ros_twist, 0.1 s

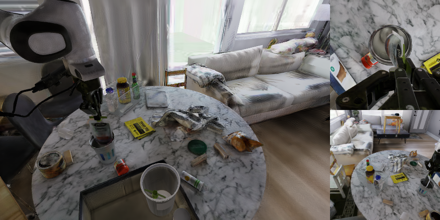R 463 -53 223, -1 0 -100, 83 56 0, 9. Camera 232 -521 576, 66 48 -58, 59 -81 0

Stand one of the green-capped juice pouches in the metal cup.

twist: {linear: {x: 0.002, y: -0.001, z: -0.121}, angular: {x: 0.00, y: 0.00, z: 0.00}}
gripper: {position: 0.000}
